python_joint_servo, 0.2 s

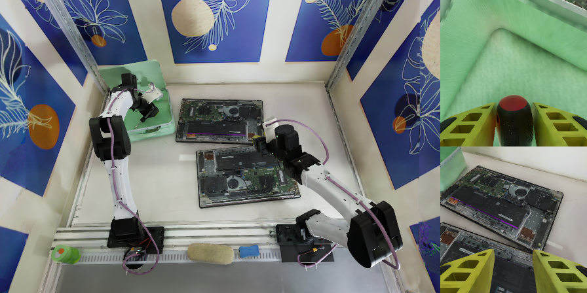R joints 25 63 37 -4 1 0, 326 -160 181, 78 35 -52, 41 -91 0, 34. L joints 5 138 117 -44 18 51, 568 307 58, 42 -26 -87, -72 -68 -14, 31. Camera -164 -9 951, 50 0 -86, -2 -100 -1
right.servo_j([0.439, 1.104, 0.638, -0.073, 0.010, 0.008])
right.gripper.move(0.034)
left.servo_j([0.092, 2.411, 2.043, -0.771, 0.317, 0.884])
left.gripper.move(0.031)

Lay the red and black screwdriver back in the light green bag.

right.gripper.move(0.035)
left.servo_j([0.088, 2.443, 2.008, -0.739, 0.287, 0.873])
left.gripper.move(0.027)
